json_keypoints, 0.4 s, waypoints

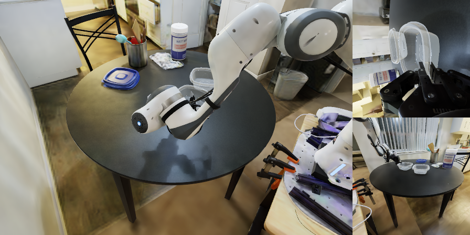R 620 102 56, 11 -89 -44, -6 43 -90, 15. Camera 242 696 641, 42 -60 -69, -80 -60 3
{"arm": {"points": [606.4, 209.4, 108.0, 621.2, 94.7, 71.4, 619.2, 109.7, 40.1]}}

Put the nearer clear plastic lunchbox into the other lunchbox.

{"arm": {"points": [604.8, 197.4, 170.3, 621.7, 86.2, 127.0, 620.3, 94.9, 108.9]}}
